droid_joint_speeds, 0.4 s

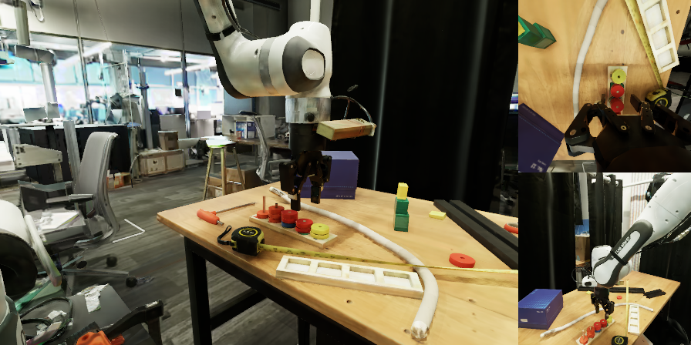R joints 7 15 5 -128 -1 143 -82, 537 115 70, 0 0 -100, -100 -7 0, 58. Camera 78 -301 271, 61 76 -21, 78 -63 -2

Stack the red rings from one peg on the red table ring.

[0.00, 0.09, 0.00, -0.06, -0.02, 0.14, 0.01, 0.31]
